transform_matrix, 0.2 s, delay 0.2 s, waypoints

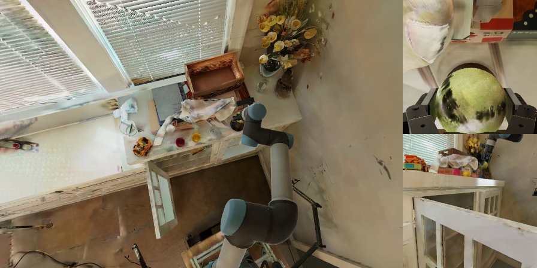R 711 -405 516, 29 -7 -95, -24 -97 0, 58. Camera 423 4 1649, 26 -14 -96, -49 -87 -1
matrix: 0.925 -0.242 0.293 0.711 -0.231 -0.970 -0.074 -0.405 0.302 0.000 -0.953 0.516; gripper: 0.058

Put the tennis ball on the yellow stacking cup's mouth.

matrix: 0.924 -0.239 0.298 0.710 -0.226 -0.971 -0.076 -0.340 0.307 0.003 -0.952 0.534; gripper: 0.018
